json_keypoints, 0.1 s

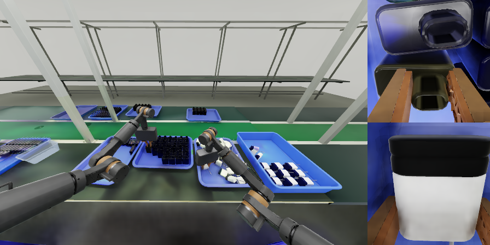R 510 -141 20, 0 0 -100, 34 -94 0, 37. L 646 256 73, 0 0 -100, -4 -100 0, 17. Base. Camera 96 0 613, 85 0 -53, 1 -100 0
{"right": {"points": [510.4, -141.1, 140.4, 500.4, -114.1, 20.5, 519.6, -167.5, 20.3]}, "left": {"points": [646.2, 256.6, 193.0, 645.5, 237.6, 73.1, 647.1, 274.6, 73.0]}, "base": [0.0, 0.0, 0.000]}

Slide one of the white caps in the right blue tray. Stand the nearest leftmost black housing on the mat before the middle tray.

{"right": {"points": [507.0, -141.7, 141.0, 503.5, -131.4, 21.1, 510.3, -150.2, 20.9]}, "left": {"points": [645.9, 256.6, 193.1, 645.9, 246.1, 73.1, 646.7, 266.1, 73.0]}}
